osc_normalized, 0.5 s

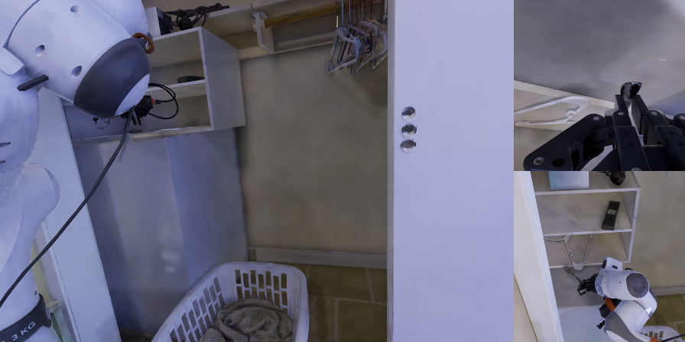R 427 359 872, 35 65 -67, -88 47 -1, 12. Camera 63 -589 835, 69 69 -20, 69 -72 -10

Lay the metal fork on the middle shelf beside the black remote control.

[0.036, -0.024, 0.682, -0.004, -0.002, -0.048, 1.00]
